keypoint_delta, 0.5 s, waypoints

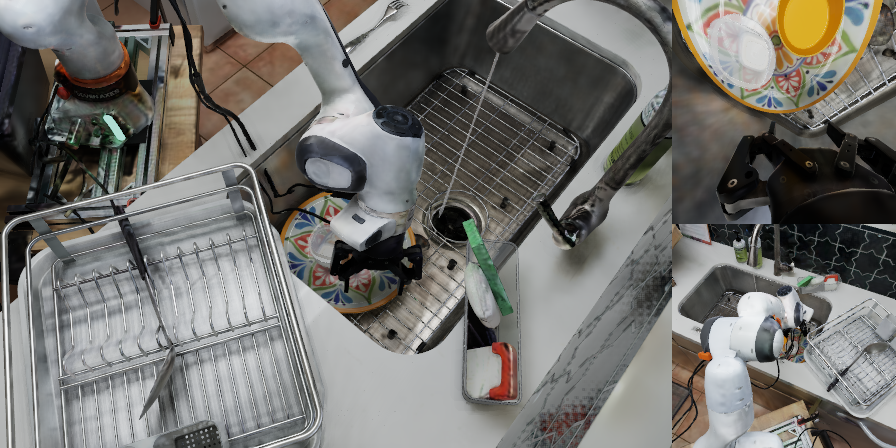R 68 911 351, -5 94 -33, 100 3 -4, 88. Camera 777, 0 88 47, 100 -1 0

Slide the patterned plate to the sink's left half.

R470558471515499479513499516
